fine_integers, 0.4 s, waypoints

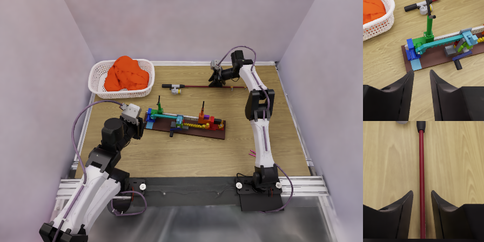R 564 -129 57, 12 87 -48, 98 -4 17, 28. L 234 210 194, 86 -39 -32, -41 -91 -1, 26. Camera -183 49 938, 49 -1 -87, -1 -100 1
56350,-12882,5717,-15670,-16656,-11064,2841,23410,21034,19379,23219,-5087,16628,2636

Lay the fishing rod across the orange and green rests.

56639,-11608,3827,-15644,-16731,-10934,2904,23381,21023,19370,23219,-5088,16628,2720
